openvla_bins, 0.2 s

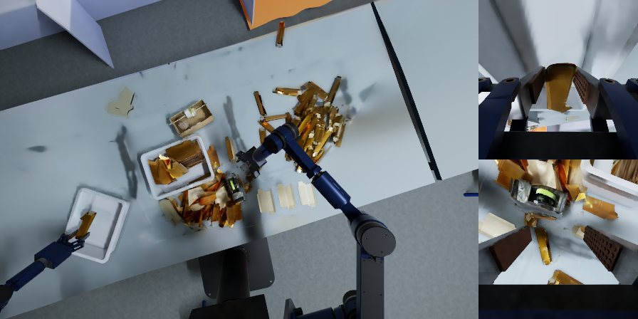R 21 38 981, -26 27 93, -63 -77 4, 71. L -732 345 992, 12 -28 95, -94 -33 2, 39. Camera 1133, 0 -7 -100

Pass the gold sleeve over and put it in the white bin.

152 124 153 127 126 112 244 128 128 128 128 128 128 0
